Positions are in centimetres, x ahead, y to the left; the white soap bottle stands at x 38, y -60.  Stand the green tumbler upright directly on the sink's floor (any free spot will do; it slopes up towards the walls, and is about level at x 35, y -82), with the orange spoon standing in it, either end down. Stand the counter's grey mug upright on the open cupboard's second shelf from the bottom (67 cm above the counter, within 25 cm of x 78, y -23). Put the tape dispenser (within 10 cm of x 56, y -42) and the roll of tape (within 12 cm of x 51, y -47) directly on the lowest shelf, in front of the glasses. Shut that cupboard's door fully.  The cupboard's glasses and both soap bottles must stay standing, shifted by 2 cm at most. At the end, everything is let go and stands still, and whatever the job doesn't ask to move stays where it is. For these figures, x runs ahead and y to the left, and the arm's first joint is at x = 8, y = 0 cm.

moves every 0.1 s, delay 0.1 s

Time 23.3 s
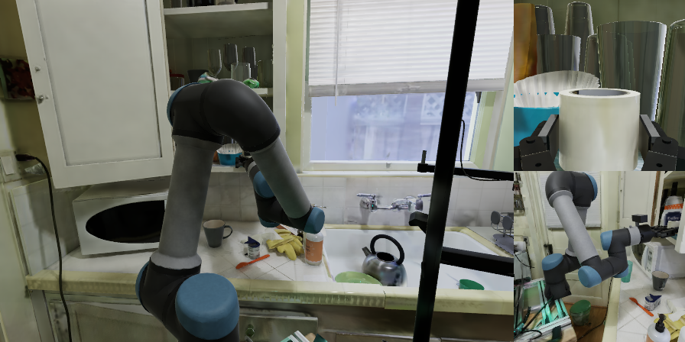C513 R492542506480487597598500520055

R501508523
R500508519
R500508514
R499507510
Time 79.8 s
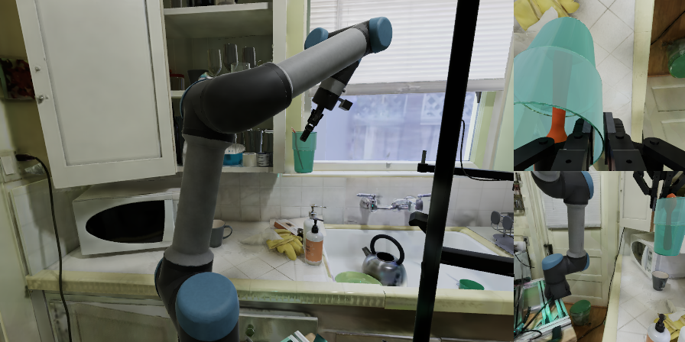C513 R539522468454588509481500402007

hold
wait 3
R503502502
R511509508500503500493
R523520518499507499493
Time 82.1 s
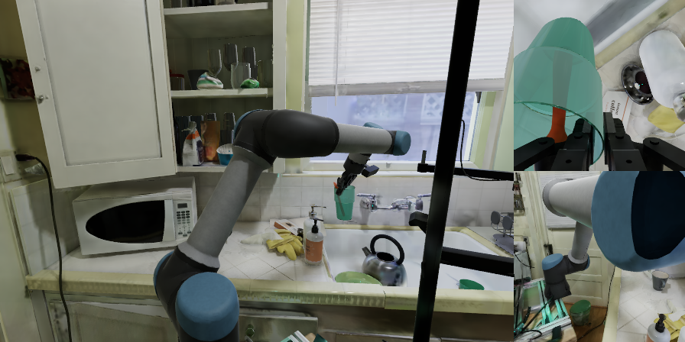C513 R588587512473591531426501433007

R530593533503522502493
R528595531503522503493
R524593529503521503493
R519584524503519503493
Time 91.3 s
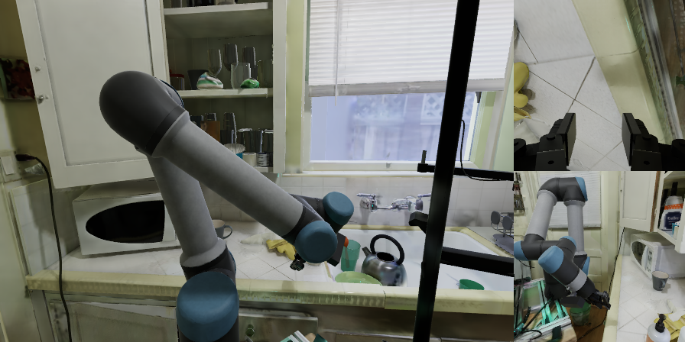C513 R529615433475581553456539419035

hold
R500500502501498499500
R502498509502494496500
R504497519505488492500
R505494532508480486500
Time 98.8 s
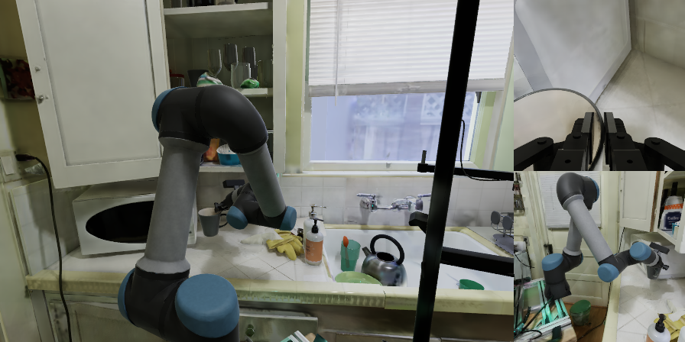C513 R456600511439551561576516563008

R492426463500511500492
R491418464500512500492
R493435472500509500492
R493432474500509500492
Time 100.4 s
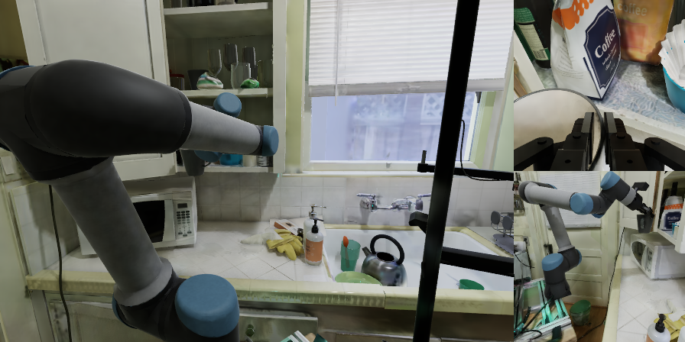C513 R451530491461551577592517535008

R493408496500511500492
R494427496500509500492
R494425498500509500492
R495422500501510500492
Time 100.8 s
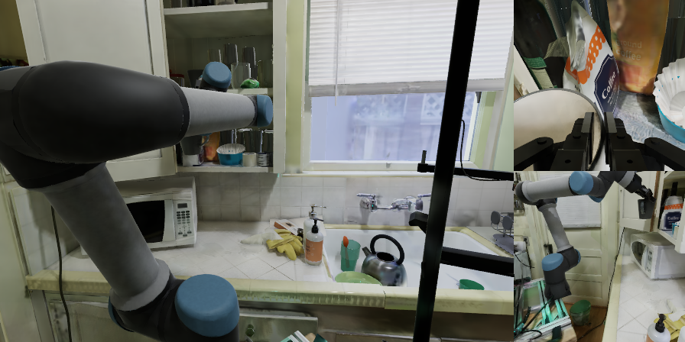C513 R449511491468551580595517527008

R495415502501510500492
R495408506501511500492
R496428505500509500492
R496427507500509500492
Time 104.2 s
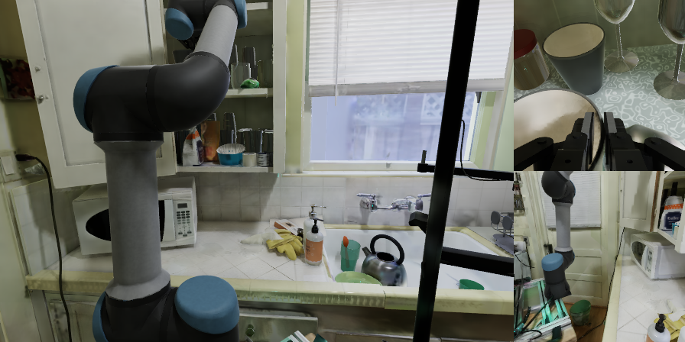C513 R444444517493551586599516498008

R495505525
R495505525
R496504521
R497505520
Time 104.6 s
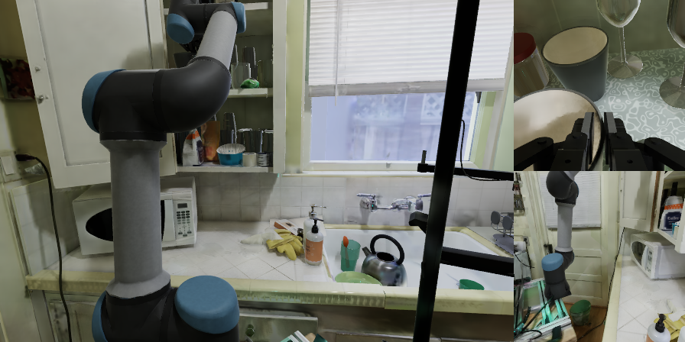C513 R443446522493551586599516498008

R497506521
R497508522
R497509523
R497509523
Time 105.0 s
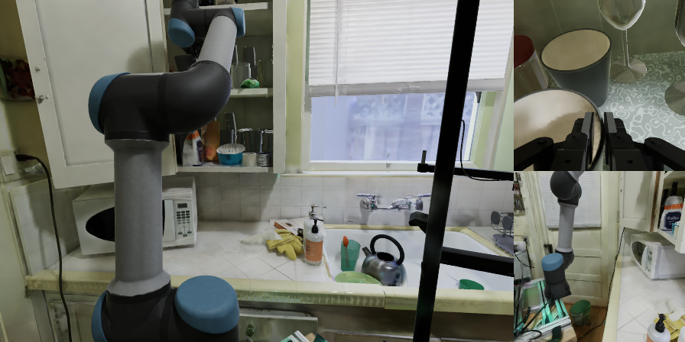C513 R442447527493551586599516498008

R497509524
R497510524
R498508519
R498508514
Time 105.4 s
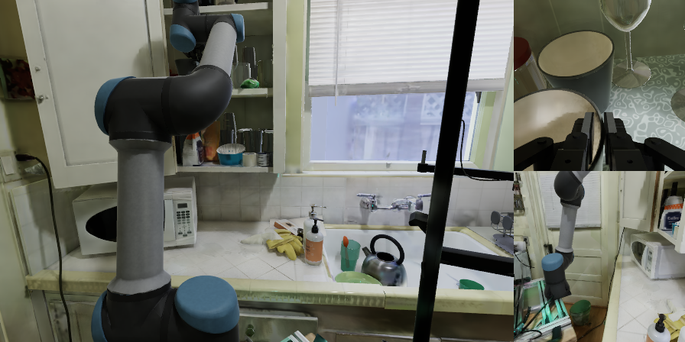C513 R442449532493551586599516498008

R499508510
R499508507
R500508505
R500508504
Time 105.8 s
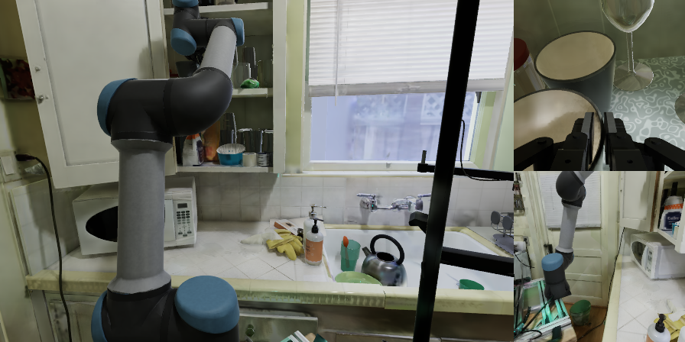C513 R441451535493551586599516498008

R500506503
R500504502500500500519
R500502501500500500519
R500501500500500500519
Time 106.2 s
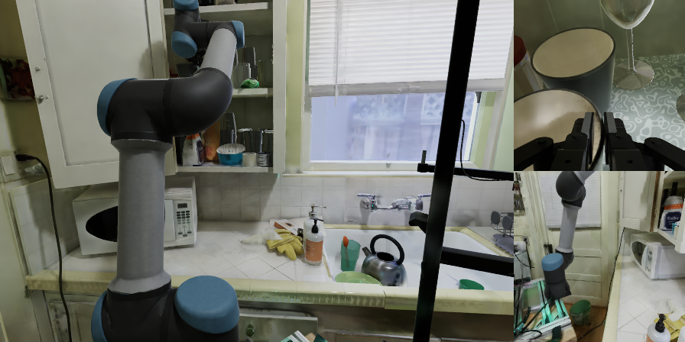C513 R441452535493551586599516498008

R500500500500500500519
R498487480500500500513
R497474460
R495464444499502502473
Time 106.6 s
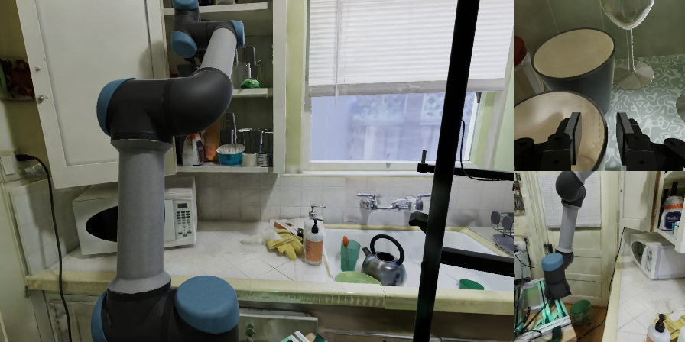C513 R441451534493550586599516498027

R494458433498503504473
R494455429497505506473
R493453426496505507490
R493452426496506507483
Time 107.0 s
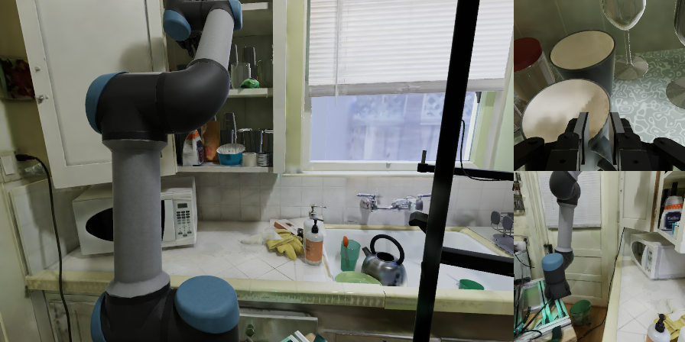C513 R441442520494552585598519496010

R493452425496506507500
R495463442497504505500
R496475460498503503500
R498486476
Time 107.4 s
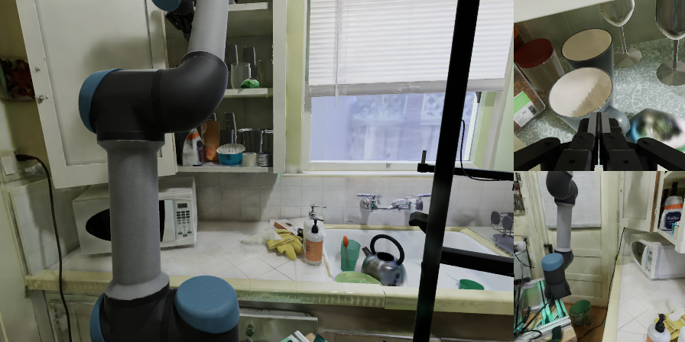C513 R440430502495554584597524490001

R499493488
R499496494
R500498497
R500499498
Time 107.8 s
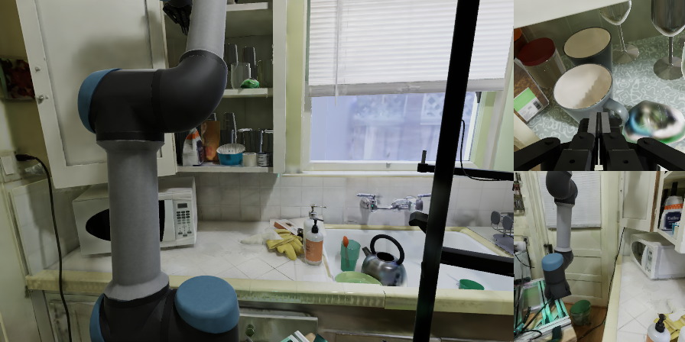C513 R440429499495555584596525490001

hold
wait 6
R496503501
R487508499498500502499
R472515495496500503499
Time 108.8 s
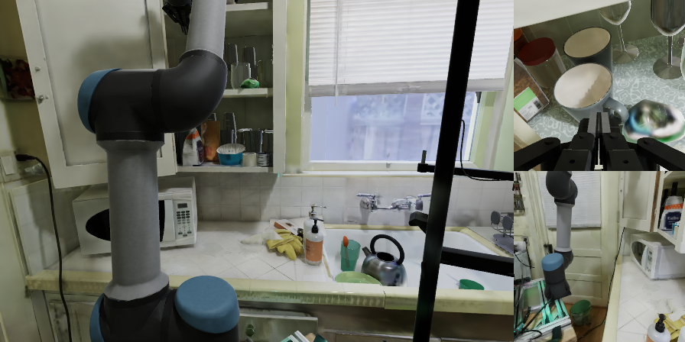C513 R439429499495555584596525490001

R453525489494501504499
R434535481492502504499
R417545471490502504499
R402552460489503504499
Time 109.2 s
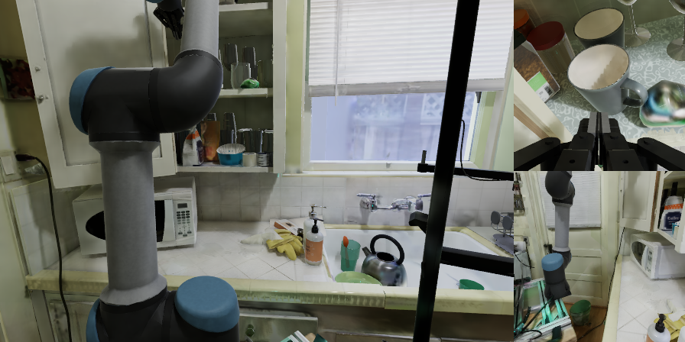C513 R430434497494558581596527488001

R391558447489503503499
R414546455492502502499
R410549443493502500499
R408551431494502499499
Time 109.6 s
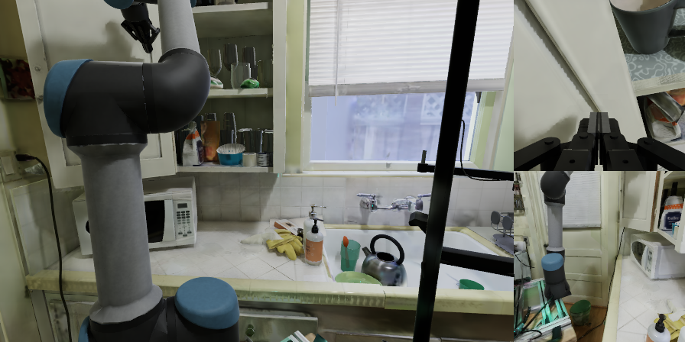C513 R406447486494565575595528483001

R427540442496502499499
R421544428497502498499
R420545415500501497499
R437536430500501497499
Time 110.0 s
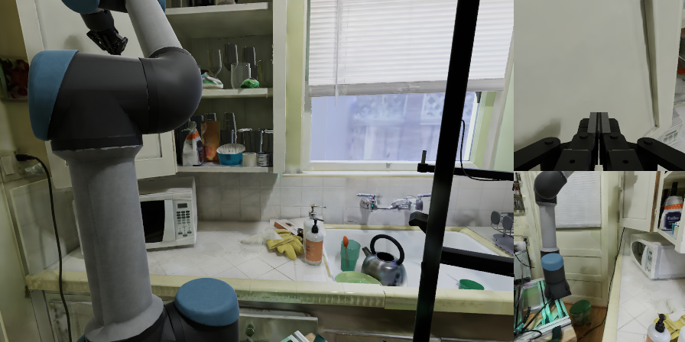C513 R385459468496569572595525480001

R435538416503500496499
R436538407505500496499
R436539394507499497499
R451530414507499498499
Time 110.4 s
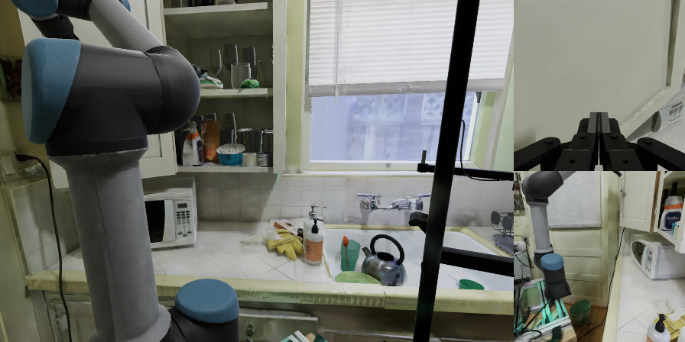C513 R371468450499568574595523481001

R457528411508498498499
R463525412510497499499
R467524411511496499499
R472521416511496500499
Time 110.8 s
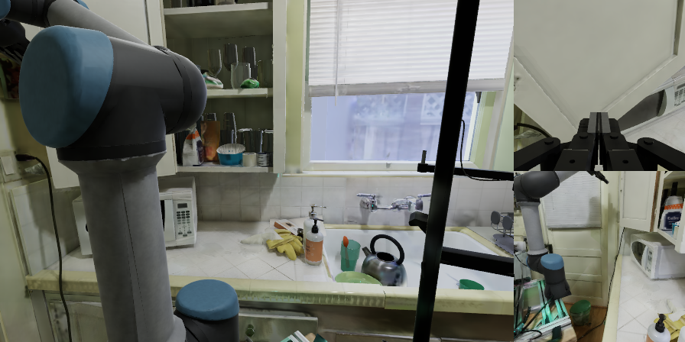C513 R360476428499563578596523484001

R479517427510496501499
R486512445508497501499
R492507464505498501499
R496503479503499501499
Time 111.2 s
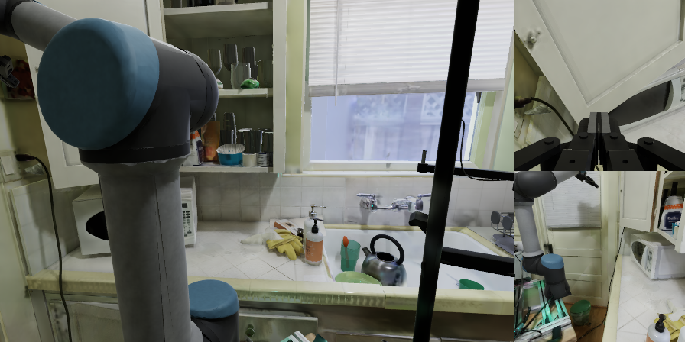C513 R355480409496556583596524489001

R499501489
R500500495
R501500498
hold
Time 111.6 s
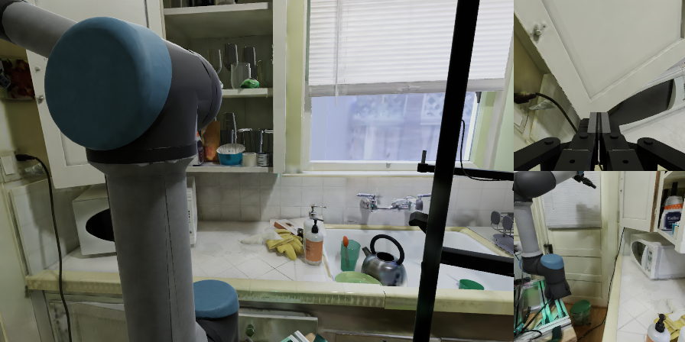C513 R354481406495555584596525490001

R500499501
R497499504500503503499
R492499509501506506499
R486499516502510510499
R480498524503514514499
R474499531503518518499
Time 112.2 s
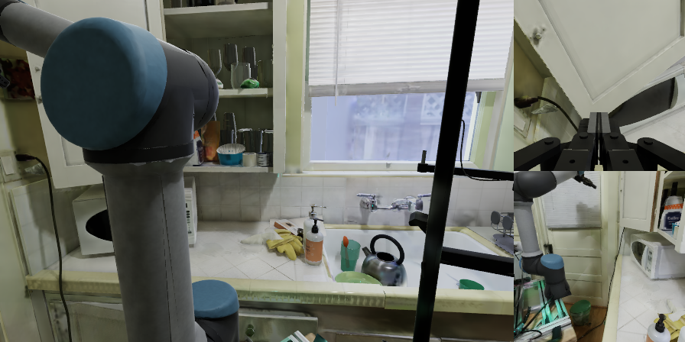C513 R353481407496554584595529486001

R470499538504522522499
R466501544505525526499
R463503549507527529499
R462505553508529531499
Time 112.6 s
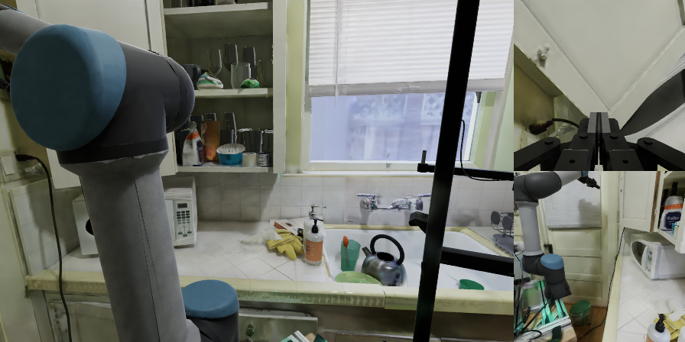C513 R345481414501551586585545472001

R461508557510530533499
R461511559511530534499
R462513561512530535499
R464516561512529534499
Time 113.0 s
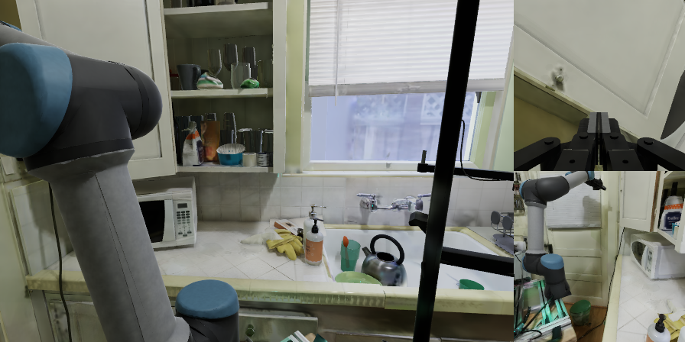C513 R335483428510547588556570457001

R466518560513528534499
R469519559513527532499
R472520556513525531499
R476520552512523528499
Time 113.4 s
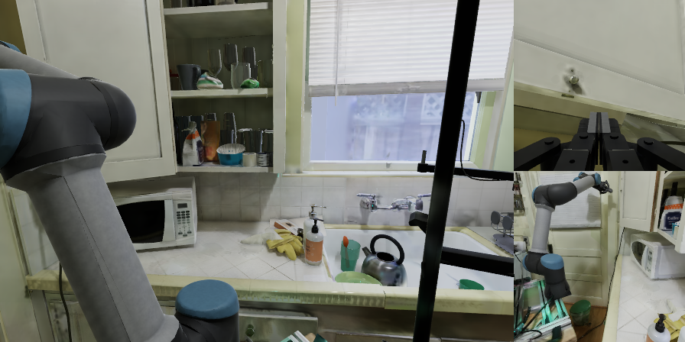C513 R326487441518542589524586455001

R479519547512520525499
R483518541510517521499
R487515534509513517499
R491512526506510512499
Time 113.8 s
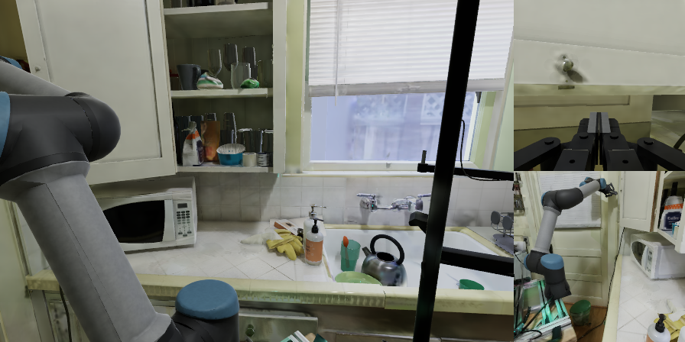C513 R321490450523539589501592460001

R495508518504506508499
R497505512502504505499
R499503508501502502499
R499502505
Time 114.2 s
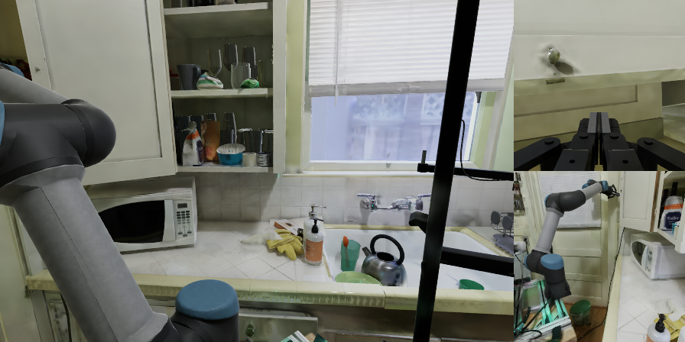C513 R319493455525538589491593463001

R500501504
R500501504
R500501504
R500501503
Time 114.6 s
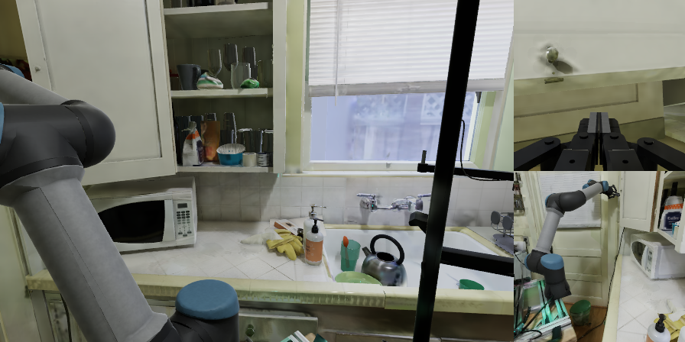C513 R319493455526538589490593464001

hold
hold
hold
hold
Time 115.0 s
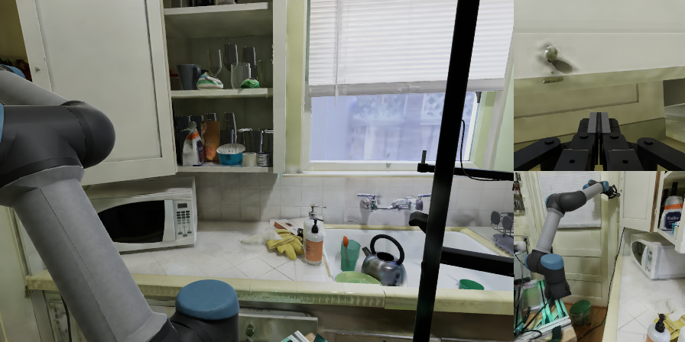C513 R319493456526538589490593464001

hold
R502499505500501500499
R505499510500502500499
R507499515500503500499
R509500519500504501499
R508500519500504501499
R509500520500504501499
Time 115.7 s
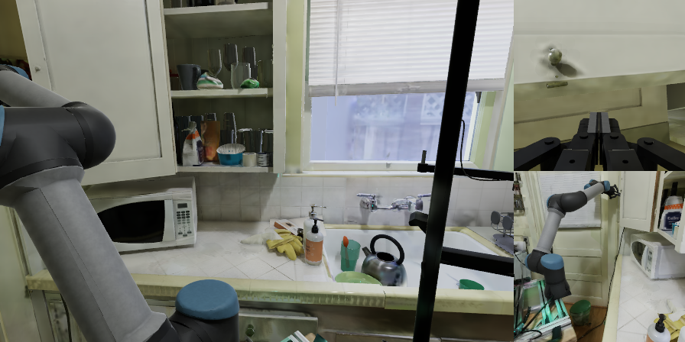C513 R321493460528538588489593464001

R509500521500504500499
R509501522500504500499
R509501522500505500499
R509501520500504500499
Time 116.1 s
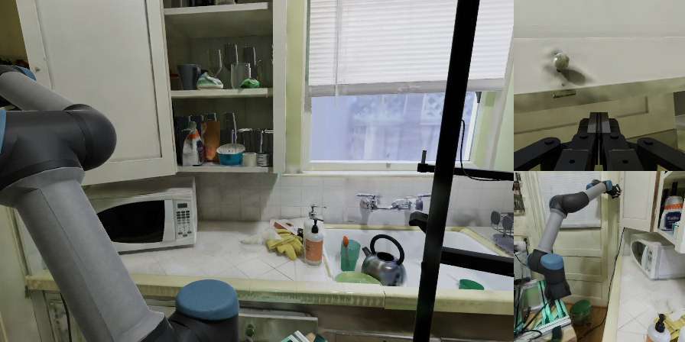C513 R322493464531538587488593464001

R509500510500504500499
R510500499500503500499
R511500490
R512500484500503500499
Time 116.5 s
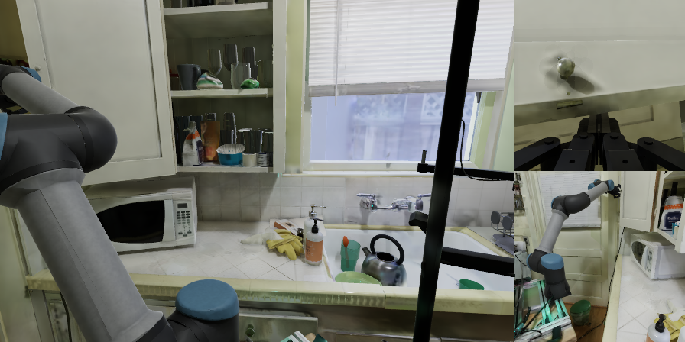C513 R324493467534538586487593465001

R513499480
R513499477
R513498476500502501499
R513498476500502501499
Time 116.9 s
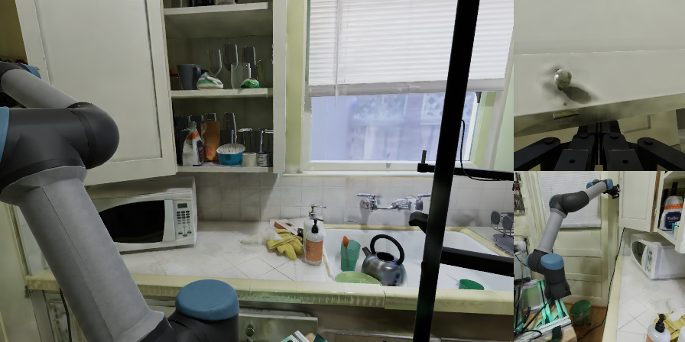C513 R327493464535538586486593465001

R513498476
R513498476
R513498476
R514498475
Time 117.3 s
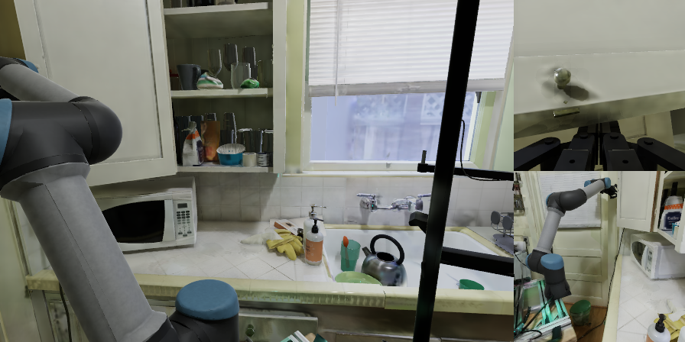C513 R330493459537538585485592465001

R514498475
R514499475
R514499475
R513499477
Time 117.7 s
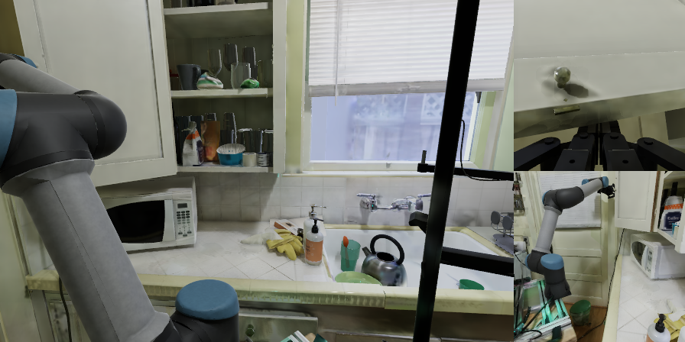C513 R334493453537538585485592465001

R513499477
R514499477
R515498477
R515498477500499500499
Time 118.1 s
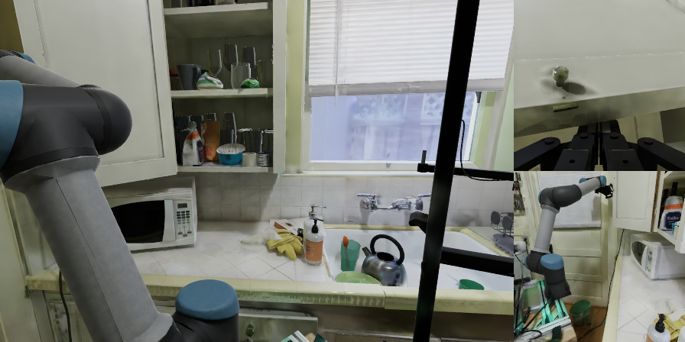C513 R337493449537538585485592465001

R516498477
R516499477
R515499478
R516499479500498500499
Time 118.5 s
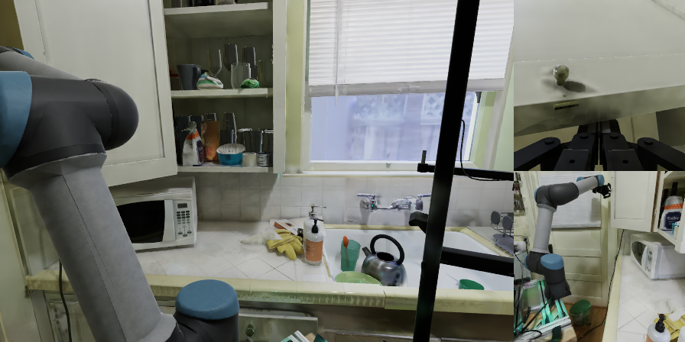C513 R341493444536538585485592465001

R516499479
R517499479
R517499479
R518499479
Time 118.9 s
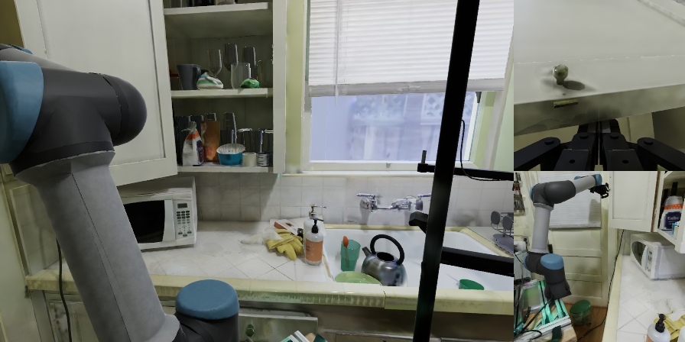C513 R344493440536538585486592465001

R518499479
R518499479
R517499481
R517499482
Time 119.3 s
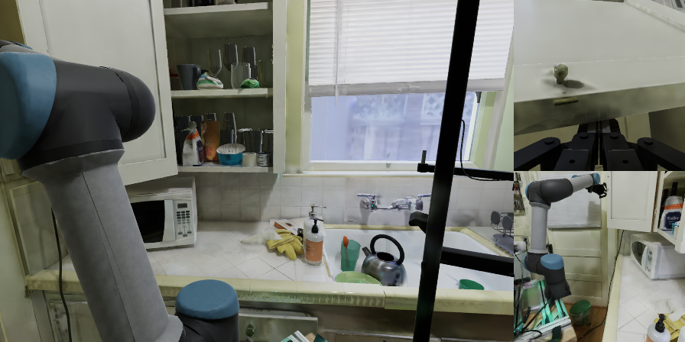C513 R349493436535538585486592465001

R518500482500499500499
R519500482
R520500482
R520500482
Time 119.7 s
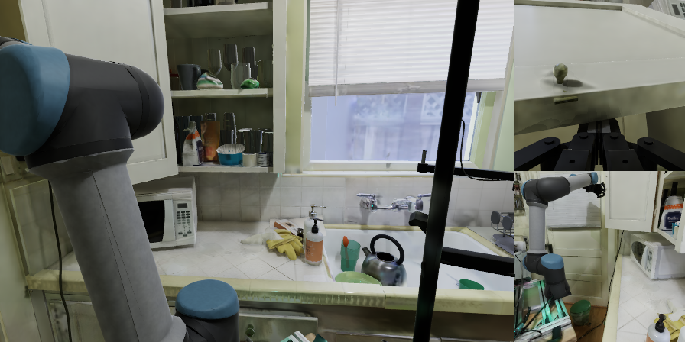C513 R353493432535538586486592465001

R521500482
R521500482500499500499
R518500484
R519500485
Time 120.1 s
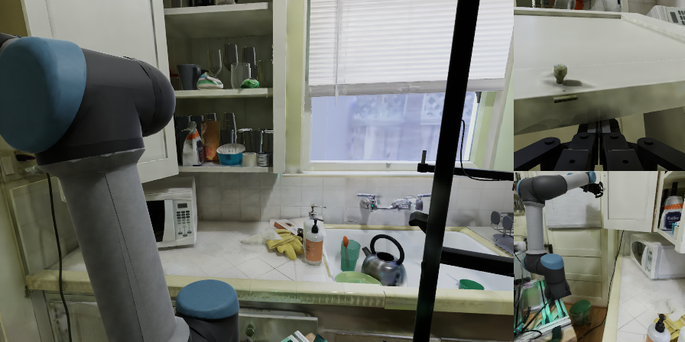C513 R357493429535538586486592464001

R519500485
R521500485
R522500485
R522500485
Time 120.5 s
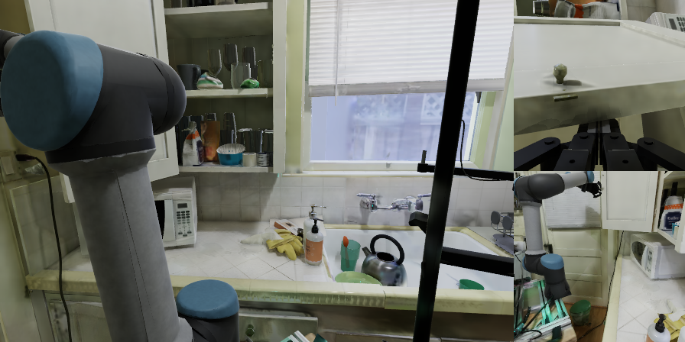C513 R362493426534538586487592464001

R523500485500499501499
R523500485
R520500486
R520500487
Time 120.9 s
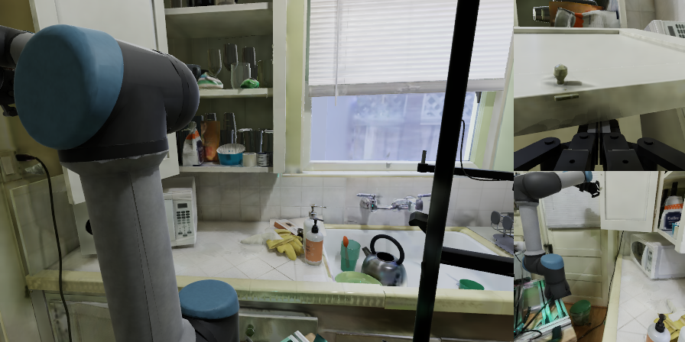C513 R368493423534538586486592464001

R521500487
R522501488
R523501488
R524501488
